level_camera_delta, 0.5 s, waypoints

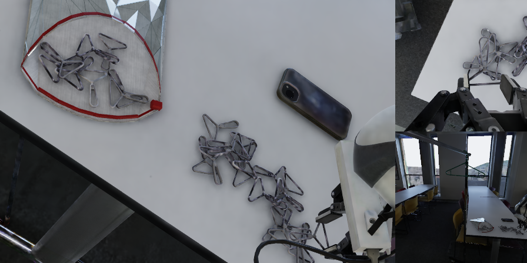R 546 625 291, -1 100 0, -6 0 100, 46. Camera 696, 41 76 50, 88 -47 0

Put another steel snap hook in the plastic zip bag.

R499477493499502499460
